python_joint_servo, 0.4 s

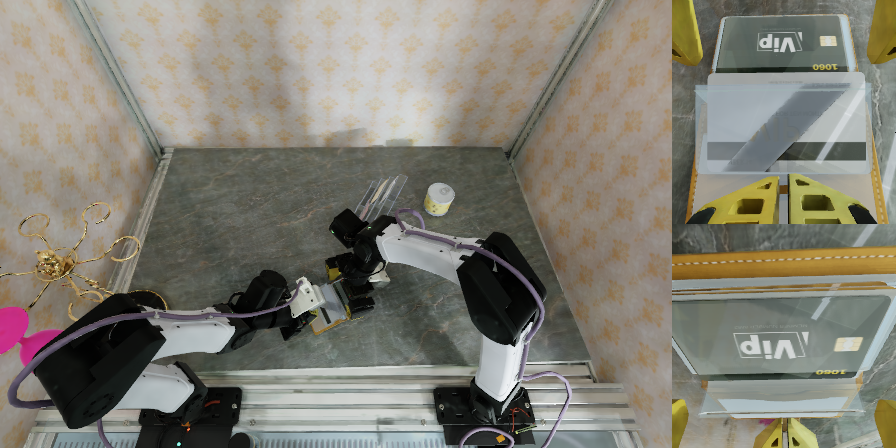R joints 43 110 75 -48 -20 110, 232 -6 35, -16 33 -93, -91 -41 1, 92. L joints -38 81 18 20 17 18, 202 57 17, 32 -67 -66, -90 -43 -1, 0. Camera -100 21 829, 56 -2 -83, 0 -100 2
right.servo_j([0.745, 1.923, 1.304, -0.832, -0.353, 1.923])
right.gripper.move(0.092)
left.servo_j([-0.659, 1.422, 0.307, 0.355, 0.291, 0.309])
left.gripper.move(0.000)

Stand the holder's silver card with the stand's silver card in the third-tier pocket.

right.servo_j([0.760, 1.927, 1.301, -0.821, -0.352, 1.941])
right.gripper.move(0.093)
left.servo_j([-0.660, 1.432, 0.302, 0.315, 0.277, 0.309])
